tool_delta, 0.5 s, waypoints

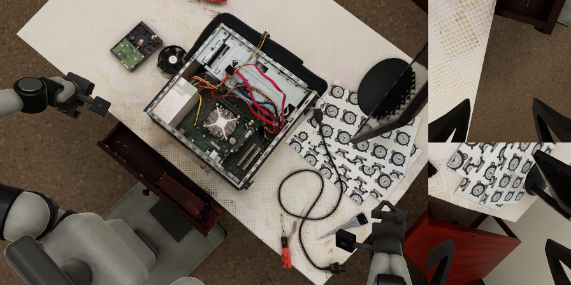R 416 903 -50, 32 74 59, -16 -57 81, 89. L -374 1012 273, 0 100 -1, -42 -1 -91, 59. Camera 1128, 0 99 15, 100 0 0

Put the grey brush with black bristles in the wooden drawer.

R549458578526518479499 L500500500500500500501
